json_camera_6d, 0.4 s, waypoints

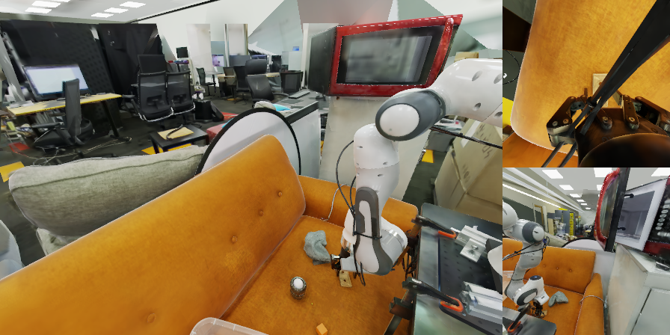R 389 437 824, 6 88 47, -98 -4 19, 60. Camera 884, -4 -87 -49
{"arm": {"position": [0.389, 0.437, 0.824], "rotation": [-0.181, 0.474, -0.862, -0.982, -0.036, 0.187], "gripper": 0.060}}

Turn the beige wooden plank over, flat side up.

{"arm": {"position": [0.388, 0.445, 0.832], "rotation": [-0.155, 0.491, -0.857, -0.987, -0.034, 0.159], "gripper": 0.060}}
